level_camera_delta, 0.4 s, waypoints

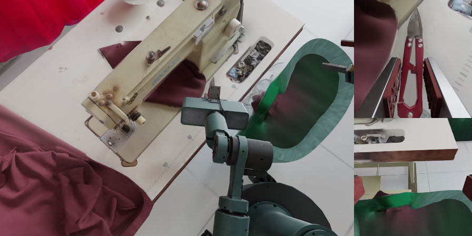R 428 604 345, -59 63 51, 67 3 74, 86. L 95 671 247, 6 77 64, 100 0 -10, 18. Camera 687, 0 96 27, 100 0 0

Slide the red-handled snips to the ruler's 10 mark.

R498499499 L495476492500501500486
